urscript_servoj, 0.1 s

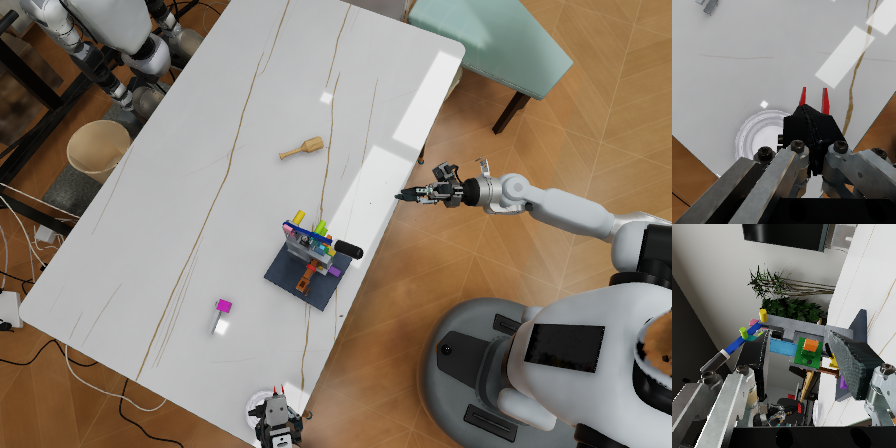R joints -90 62 45 116 112 -26 -16, 467 -223 130, 85 50 18, 23 -5 -97, 50. L joints -23 -14 52 -95 -43 40 47, 544 323 92, 41 -37 -83, -81 -57 -15, 4. Camera 450 205 1100, 13 -28 -95, -91 -41 0
servoj([-1.5758, 1.0791, 0.7903, 2.0169, 1.9556, -0.4513, -0.2752]) # right
rq_move(131) # right
servoj([-0.4035, -0.2499, 0.9060, -1.6533, -0.7581, 0.6959, 0.8270]) # left
rq_move(246) # left

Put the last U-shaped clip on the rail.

servoj([-1.5163, 1.0246, 0.7182, 1.8737, 1.6050, -0.3553, -0.5870]) # right
rq_move(180) # right
servoj([-0.2721, -0.1912, 0.8725, -1.8584, -0.9978, 0.5592, 0.4902]) # left
rq_move(255) # left
